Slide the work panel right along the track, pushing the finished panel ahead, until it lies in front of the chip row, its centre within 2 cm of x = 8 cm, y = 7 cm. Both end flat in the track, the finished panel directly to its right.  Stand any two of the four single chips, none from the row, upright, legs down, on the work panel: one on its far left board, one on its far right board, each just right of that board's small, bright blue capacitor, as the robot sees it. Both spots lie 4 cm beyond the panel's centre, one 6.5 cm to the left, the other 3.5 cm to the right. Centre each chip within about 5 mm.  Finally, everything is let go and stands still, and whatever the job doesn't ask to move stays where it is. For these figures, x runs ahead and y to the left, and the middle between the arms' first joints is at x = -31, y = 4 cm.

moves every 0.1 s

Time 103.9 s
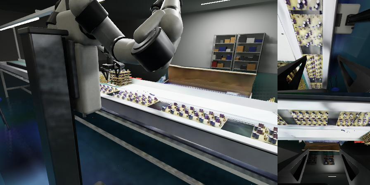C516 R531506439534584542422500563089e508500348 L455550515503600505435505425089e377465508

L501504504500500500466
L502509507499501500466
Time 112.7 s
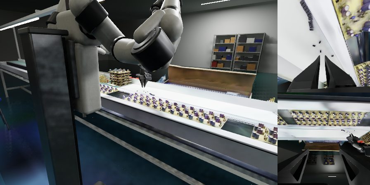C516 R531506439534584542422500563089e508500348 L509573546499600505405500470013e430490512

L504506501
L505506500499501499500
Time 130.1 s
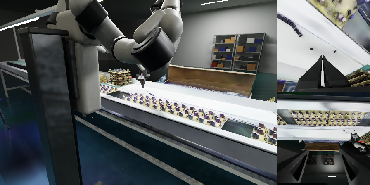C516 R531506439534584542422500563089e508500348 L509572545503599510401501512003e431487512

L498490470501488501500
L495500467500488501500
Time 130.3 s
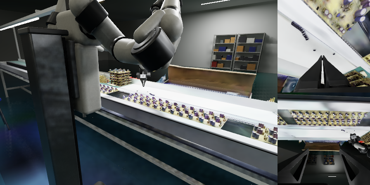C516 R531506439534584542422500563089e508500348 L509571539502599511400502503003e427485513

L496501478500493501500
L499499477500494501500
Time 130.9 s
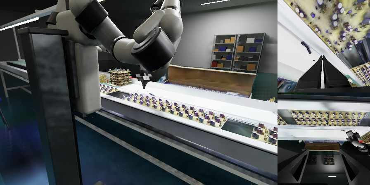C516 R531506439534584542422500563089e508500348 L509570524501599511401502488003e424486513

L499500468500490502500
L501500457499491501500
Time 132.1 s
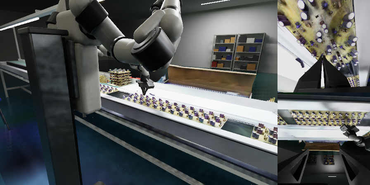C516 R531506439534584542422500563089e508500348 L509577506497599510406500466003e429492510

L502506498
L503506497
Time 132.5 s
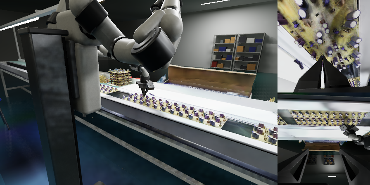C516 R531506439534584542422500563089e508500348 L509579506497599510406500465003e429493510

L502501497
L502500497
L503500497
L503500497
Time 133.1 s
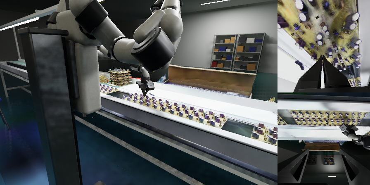C516 R531506439534584542422500563089e508500348 L509579505497599510406501466003e430493510

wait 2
L501502500
L501505500
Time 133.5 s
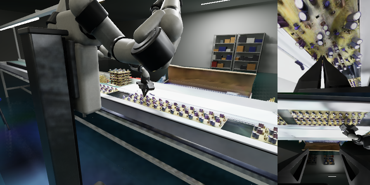C516 R531506439534584542422500563089e508500348 L509579506497599511406501466003e430494509

L500505500
L500505499
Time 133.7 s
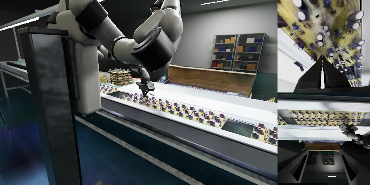C516 R531506439534584542422500563089e508500348 L509580506497599511406501466003e430494509

L500506500
L500504499
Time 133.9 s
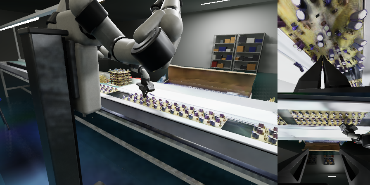C516 R531506439534584542422500563089e508500348 L509581506497599511406501467003e430495509

L500503499
L500503499
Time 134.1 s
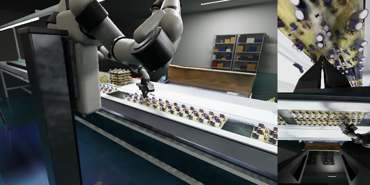C516 R531506439534584542422500563089e508500348 L509582506497599511406501467003e430495509

L500502499500499500514
L500501500500499500508
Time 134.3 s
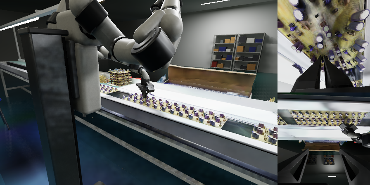C516 R531506439534584542422500563089e508500348 L510582505497599511406501467010e430495509

hold
hold
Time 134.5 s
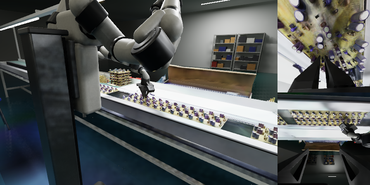C516 R531506439534584542422500563089e508500348 L510582505497599511406501467011e430495509

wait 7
L500498500
L500496499
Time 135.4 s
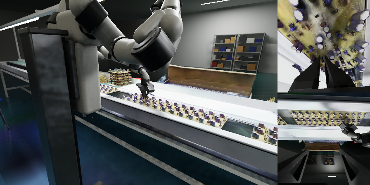C516 R531506439534584542422500563089e508500348 L509582505497599511406501466011e430495509

L500490499
L499486499
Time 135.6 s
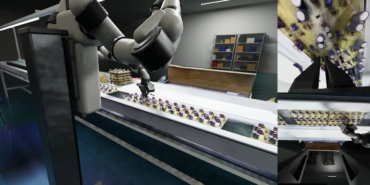C516 R531506439534584542422500563089e508500348 L510582505497599511406501466011e430495509

L498476499498498500500
L494471502497494501500
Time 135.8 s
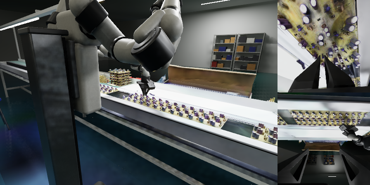C516 R531506439534584542422500563089e508500348 L510576505498599510407501465011e429492510

L486469509496488499529
L479470513495484498529
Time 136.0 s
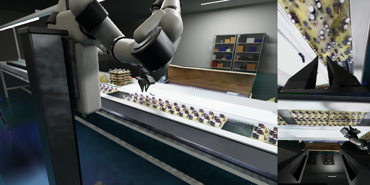C516 R531506439534584542422500563089e508500348 L509571505499600508409502459023e427490511

L473477516494483499517
L473480517495484499500
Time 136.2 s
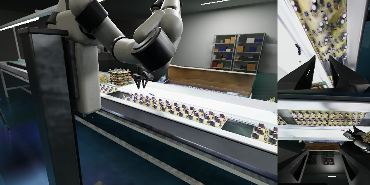C516 R531506439534584542422500563089e508500348 L503565510500600503416501446039e421488513

L479485511496489499500
L485489507497494499500
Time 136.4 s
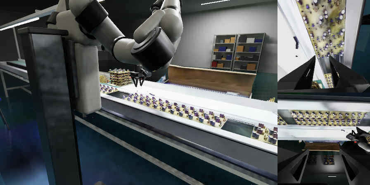C516 R531506439534584542422500563089e508500348 L499562512500600501420501440039e417486514

L493494503
L497496501
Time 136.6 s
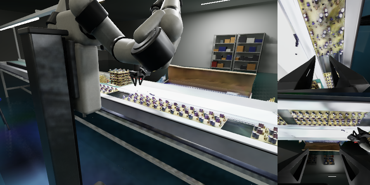C516 R531506439534584542422500563089e508500348 L498562513501600501421501439039e415486515

L499498498
L499498498
L499499499
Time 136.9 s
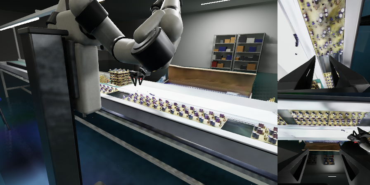C516 R531506439534584542422500563089e508500348 L498562512501600501421501439039e415486515

L499499498
hold
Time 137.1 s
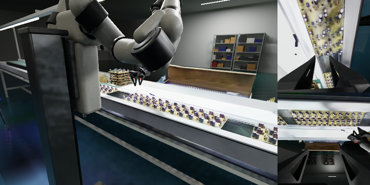C516 R531506439534584542422500563089e508500348 L498561512501600500421501439039e415486515

hold
hold
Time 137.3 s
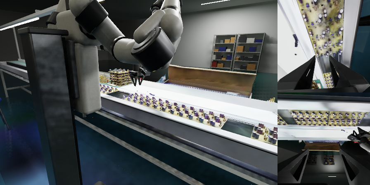C516 R531506439534584542422500563089e508500348 L498561512501600500421501439039e415486515

hold
hold
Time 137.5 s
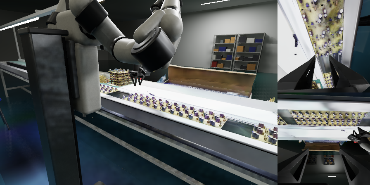C516 R531506439534584542422500563089e508500348 L498561512501600500421501439039e415486515

hold
hold
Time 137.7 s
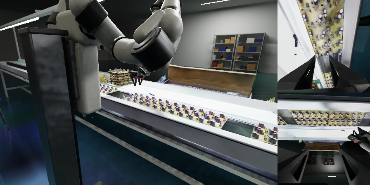C516 R531506439534584542422500563089e508500348 L498561512501600500421501439039e415486515

hold
hold
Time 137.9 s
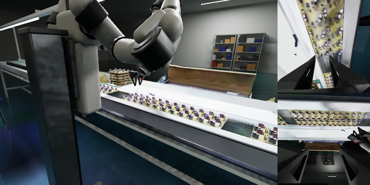C516 R531506439534584542422500563089e508500348 L498561512501600500421501439039e415486515

hold
hold
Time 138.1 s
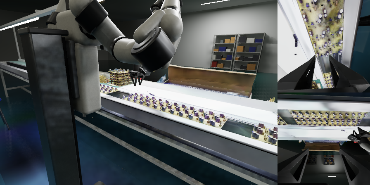C516 R531506439534584542422500563089e508500348 L498561512501600500421501439039e415486515

hold
hold
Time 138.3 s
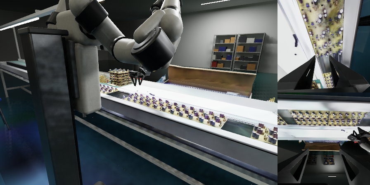C516 R531506439534584542422500563089e508500348 L498561512501600500421501439039e415486515

done
